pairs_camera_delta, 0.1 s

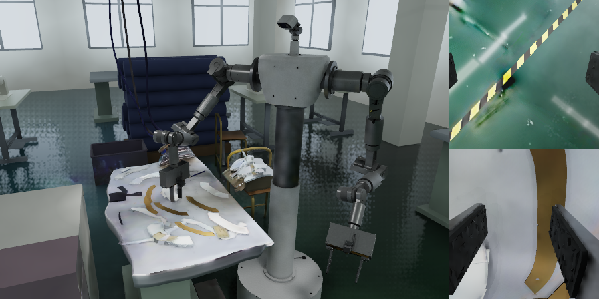R -243 242 1702, 0 94 35, -58 28 -76, 43. L 427 457 1232, -36 87 -33, -86 -18 47, 94. Base. Head -50 50. Camera 877, 0 -94 -34

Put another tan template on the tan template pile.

R: position x=-28 y=+20 z=-10 rotation rx=+0.0 ry=-1.7 rz=-0.7 grip=+1 | L: rotation rx=+0.1 ry=+0.1 rz=+0.0 | base forward=+0 left=+0 turn_left=+0.0
